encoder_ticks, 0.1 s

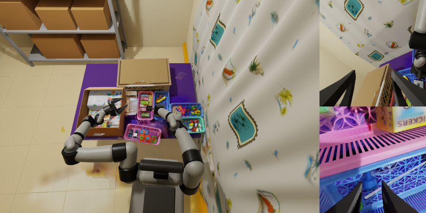R joints -67 -19 -112 -30 52 34 -26, 532 36 22, 27 -2 -96, 96 -8 27, 28. L joints -36 92 -52 -102 28 -67 -9, 414 265 362, 55 -83 8, -54 -42 -73, 52. Camera -118 8 1329, 48 2 -88, 9 -100 2
1280,1832,777,1703,2637,2440,1752,28,1643,3097,1459,886,2364,1286,1949,52

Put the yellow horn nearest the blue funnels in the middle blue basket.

1235,1851,780,1656,2661,2449,1753,29,1643,3097,1459,886,2364,1286,1949,52
